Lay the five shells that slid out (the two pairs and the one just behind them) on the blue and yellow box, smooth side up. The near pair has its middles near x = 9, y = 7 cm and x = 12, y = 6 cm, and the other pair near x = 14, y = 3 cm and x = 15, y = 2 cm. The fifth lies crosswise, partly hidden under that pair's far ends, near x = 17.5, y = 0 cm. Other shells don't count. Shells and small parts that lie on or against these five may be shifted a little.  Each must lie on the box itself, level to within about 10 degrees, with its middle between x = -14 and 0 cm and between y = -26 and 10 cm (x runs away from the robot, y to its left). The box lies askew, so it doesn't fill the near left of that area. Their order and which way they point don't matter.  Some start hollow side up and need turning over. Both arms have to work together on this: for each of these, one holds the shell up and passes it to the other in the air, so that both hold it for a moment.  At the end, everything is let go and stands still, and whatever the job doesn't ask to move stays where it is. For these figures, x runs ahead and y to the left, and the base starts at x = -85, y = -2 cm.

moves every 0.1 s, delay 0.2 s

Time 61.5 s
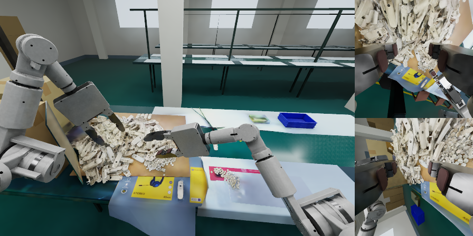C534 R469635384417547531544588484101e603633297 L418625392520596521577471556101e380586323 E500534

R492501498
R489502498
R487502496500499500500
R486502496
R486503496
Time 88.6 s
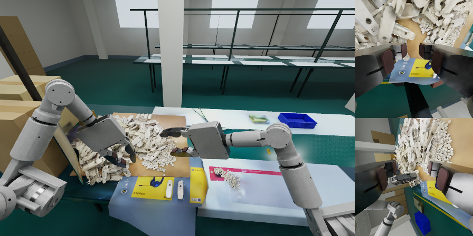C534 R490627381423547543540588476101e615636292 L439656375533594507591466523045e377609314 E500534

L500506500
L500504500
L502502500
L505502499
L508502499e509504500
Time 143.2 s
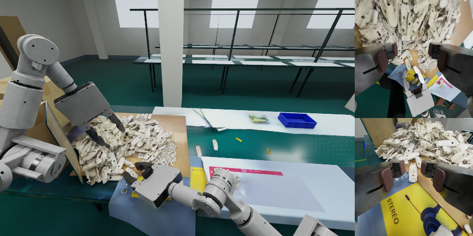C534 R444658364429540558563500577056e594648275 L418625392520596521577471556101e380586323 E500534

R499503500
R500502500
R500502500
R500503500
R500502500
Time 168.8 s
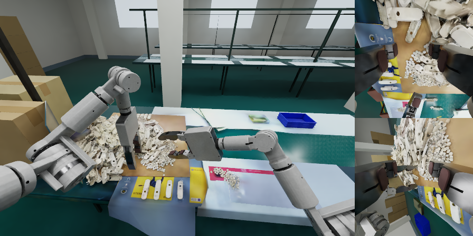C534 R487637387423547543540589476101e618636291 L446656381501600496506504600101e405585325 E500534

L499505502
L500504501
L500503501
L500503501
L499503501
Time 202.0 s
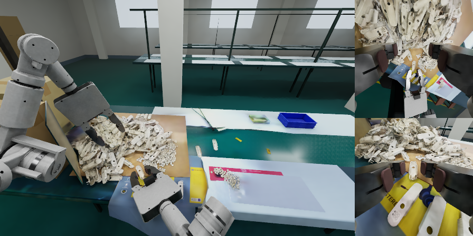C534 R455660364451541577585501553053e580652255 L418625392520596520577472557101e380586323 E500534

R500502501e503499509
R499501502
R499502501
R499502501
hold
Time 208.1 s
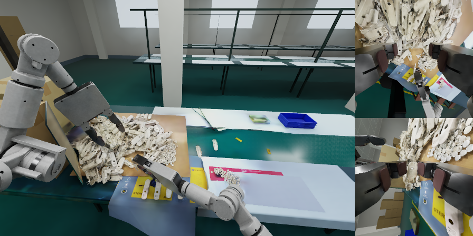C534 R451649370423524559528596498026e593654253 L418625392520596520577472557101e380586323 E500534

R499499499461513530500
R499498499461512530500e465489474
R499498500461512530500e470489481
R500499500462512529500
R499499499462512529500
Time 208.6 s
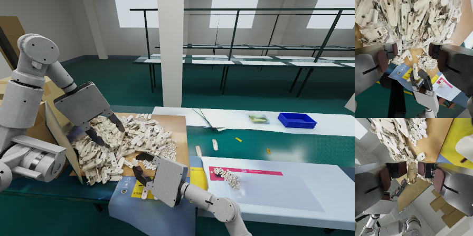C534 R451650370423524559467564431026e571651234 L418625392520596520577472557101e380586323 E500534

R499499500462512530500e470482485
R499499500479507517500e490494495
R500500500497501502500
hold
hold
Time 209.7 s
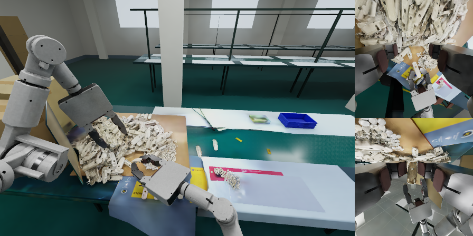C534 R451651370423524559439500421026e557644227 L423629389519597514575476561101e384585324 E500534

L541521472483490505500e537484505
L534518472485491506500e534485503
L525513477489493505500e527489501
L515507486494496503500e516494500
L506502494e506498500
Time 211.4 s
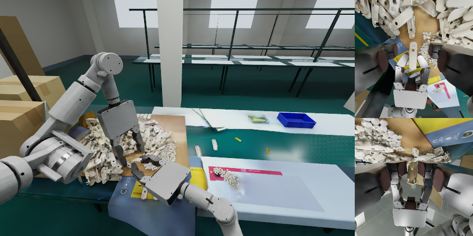C534 R451651370423524559439500421026e557644227 L445645375512599488560503580101e403582326 E500534

L501506500
L500505499
L500504499
L500504500e494503500
L500504500500500499476e494503500
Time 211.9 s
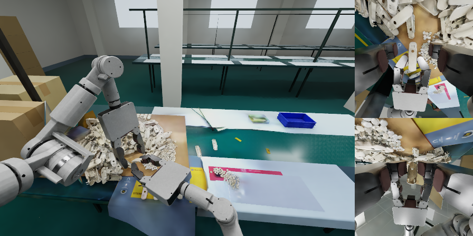C534 R451651370423524559439500421026e557644227 L446648375512598488560503580101e403583326 E500534

L500503500500500500476
L501503499
L500503499
L500503499
L500502500
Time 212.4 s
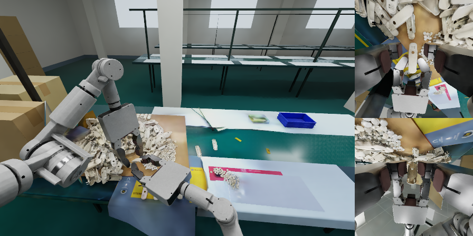C534 R451651370423524559439500421026e557644227 L446650374512598488560503580075e401584326 E500534

L500502500
L500502500500500500477
L500501500500500500476
L500501500500500500473
L500502500500500500475
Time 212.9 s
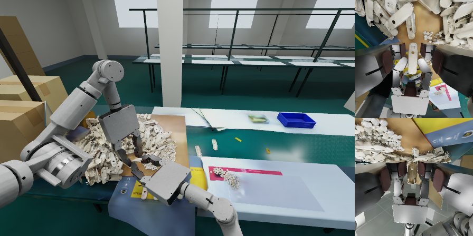C534 R451651370423524559439500421026e557644227 L446651374512598487560503580052e401585325 E500534

L501502500
L501502500
hold
L500501499
L500502499
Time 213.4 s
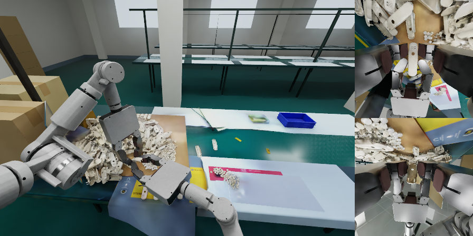C534 R451650370423523559439500421026e557644227 L446652374512598487560503580027e401586325 E500534

hold
hold
hold
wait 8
R502500499499500500537
R503499499499500500537
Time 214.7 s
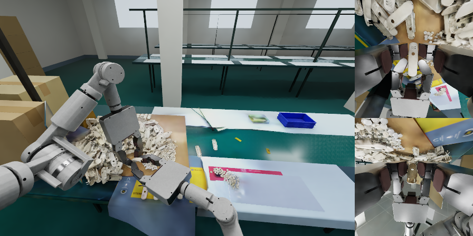C534 R451650370423523559439500421026e558644227 L446652374512598488560503580025e401587325 E500534

R504499498500500500540e519511505
R505499496500500500539e526515506
R507500495501500499517
R507498495
R505499496e521510506
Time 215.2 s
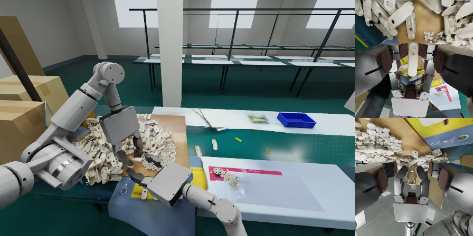C534 R453651369423525559439499421100e564648228 L446652374512599488560503580025e401587325 E500534

R504499496e526512510
R506500496
R505498497
R504498497e517506508
R503498497e521508510
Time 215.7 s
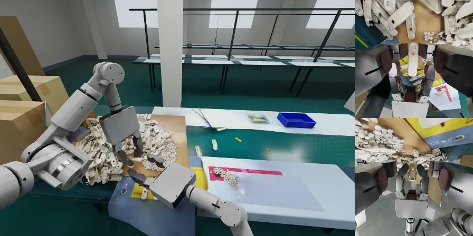C534 R456649367423524559439500421101e571651229 L446652374512599488560503580025e401587325 E500534

R503499498
R503499498
R503499498
R503498498e514504507
R503498498e516505509
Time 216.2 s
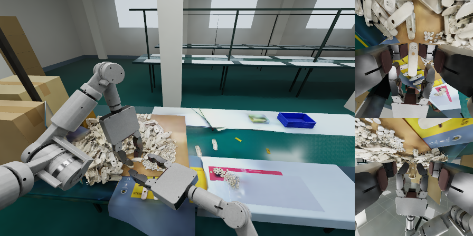C534 R458648366423524559439500421101e577653231 L446652374512599488560503580025e401587325 E500534

R502500499
R504497497
R507494494
R504495497
Re506501504
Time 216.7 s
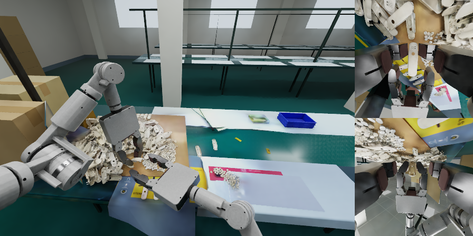C534 R459647364423524559439500421101e581654233 L446652374512599488560503580025e401587325 E500534

Re506501504
hold
hold
hold
R500500500501499499500e503500503
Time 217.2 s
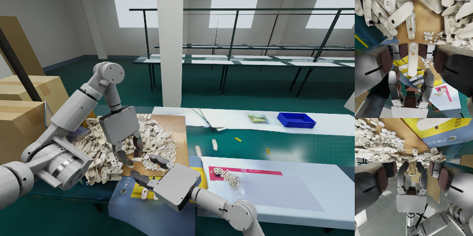C534 R460647363423524559439499421101e583655233 L446652374512599488560503580025e401587325 E500534

R500500501504497496500e506501509
R500500503508495493500e509502516
R501500504512492490500e514502523
R502501506515490486500e517501530
R505501509518489484500e520499536
R508499512521488483500e523497540
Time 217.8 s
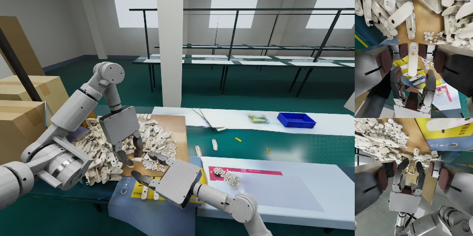C534 R461646364421526555448519417101e588655241 L446652374512599488560503580025e401587325 E500534

R512500515522487482500e525494543
R515499517522487481500e526490546
R519497520523487480500e526487546
R523495522524486480500e527484545
R526493523522487481500e527481543
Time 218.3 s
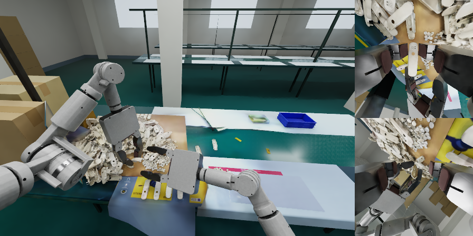C534 R466646371418533547483564425101e600652263 L446652374512599488560503580025e401587325 E500534

R528491523521489482500e526479539
R528489523520489484500e524479535
R527489521517490486500e521479530
R524488519515492487500e518480526
R521488516513493490500e515482521
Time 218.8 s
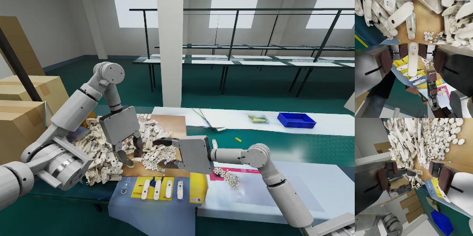C534 R479642382421543543524588458101e613643283 L446652374512599488560503580025e401587325 E500534

R516491512509495493500e511487514
R510496507504498496500e506492509
R503497503e502496504
R501499501
hold
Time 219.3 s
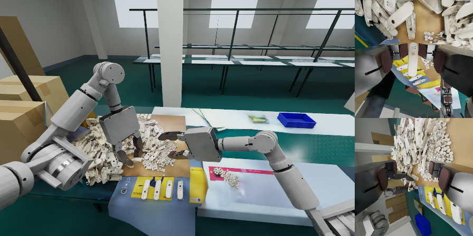C534 R487637387423546544539589476101e619636291 L446652374512599488560503580025e401587325 E500534

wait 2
L501500500501503500500e498502500
L502500498504511500500e496506499
L503500493507521501500e493511498
L506502486509529503500e490513497
L508505478509534504500e489515496
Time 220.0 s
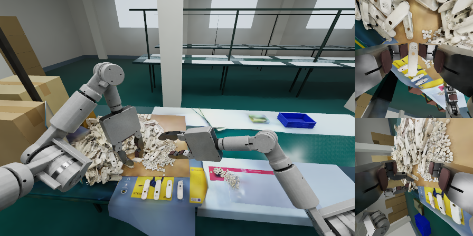C534 R487637387423546544540589476101e619636291 L447652374511599491569499572025e400589325 E500534

L508509470508537504500e489517495
L508511464506538504500e489517495
L506512463505535504500e490514495
L503511469503527503500e492511496
L501507480501516502500e496506497
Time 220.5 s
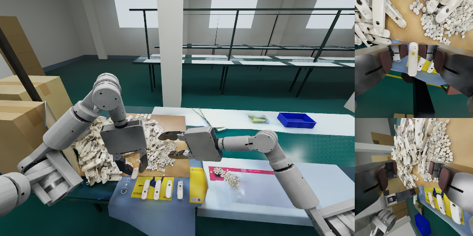C534 R487637387423546544540589476101e619636291 L452656359502600502599497512025e395596323 E500534

L500503492500505501500e499502499
hold
hold
hold
hold
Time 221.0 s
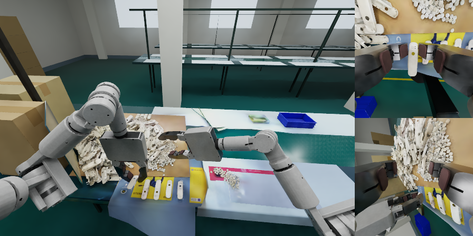C534 R487637387423546544540589476101e619636291 L452658352500600504600500492025e393599322 E500534

L501504501
L501508501501501500500
L500510500
L500511499
L500509499
L500507500
L500505500
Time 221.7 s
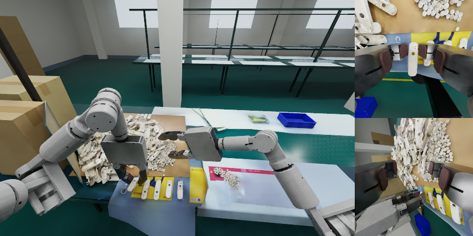C534 R487637387423546544540589476101e619636291 L452663352500600504600501491025e392602320 E500534

L500503500e505507497
L500501500500500500510e507506497
L501499499499500500510
L500498500500500500512
L500498500500500500513
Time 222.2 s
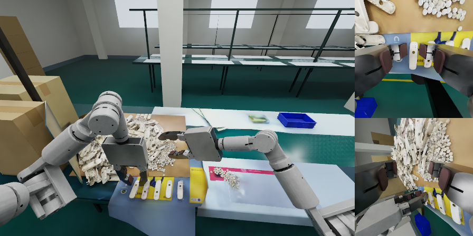C534 R487637387423546544540589476101e619636291 L452665352500600504600501491033e393604319 E500534

L500498500500500500506
L500499500500500500506
L500498500
L500497500
L500495500e505501500
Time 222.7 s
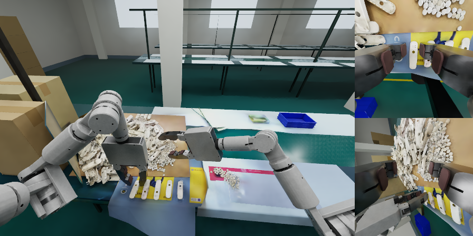C534 R487637387423546544540589476101e619636291 L452664352500600504600501491047e394604320 E500534

L500492500e506499500
L502489500500500500510
L501486501500500500510
L500485501
L500490500
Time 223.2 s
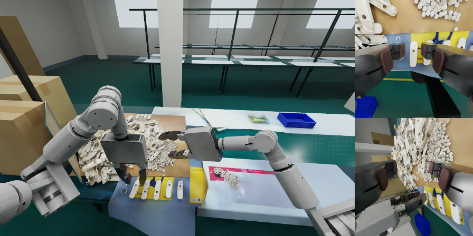C534 R487637387423546544540589476101e619636291 L452660352500600504600501491055e396602320 E500534

L501490500500500500532
L501487500500500500531
L500485501500500499508
L500485501
L500492501
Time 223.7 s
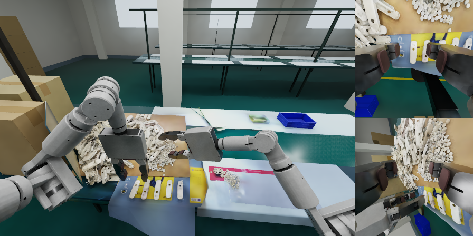C534 R487637387423546544540589476101e619636291 L452653352500600504600500491086e397598322 E500534

L501492500501500500515
L500488500500500500516
L501490501
L501495500
L500499500
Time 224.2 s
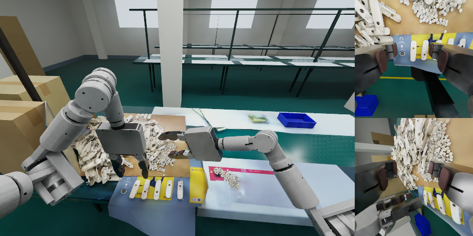C534 R487637387423546544540589476101e619636291 L452648352500600504600500491101e398595323 E500534

hold
hold
hold
hold
hold
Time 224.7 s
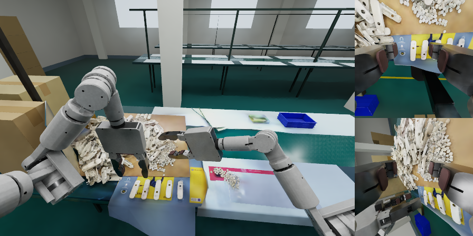C534 R487637387423546544540589476101e619636291 L452647352500600503600500491101e399594323 E500534

hold
hold
hold
hold
hold
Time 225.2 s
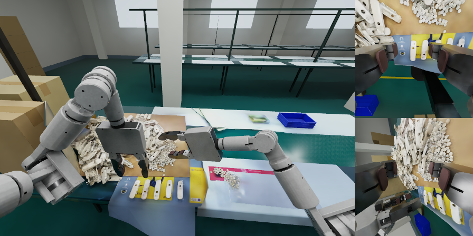C534 R487637387423546544540589476101e619636291 L452647352500600503600500491101e399594323 E500534

hold
hold
hold
hold
hold
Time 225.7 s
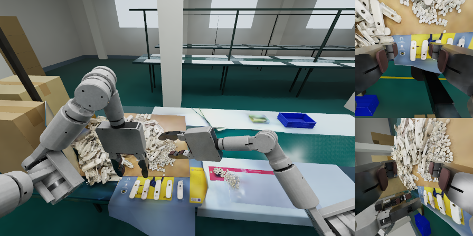C534 R487637387423546544540589476101e619636291 L452647352500600503600500491101e399594323 E500534

done
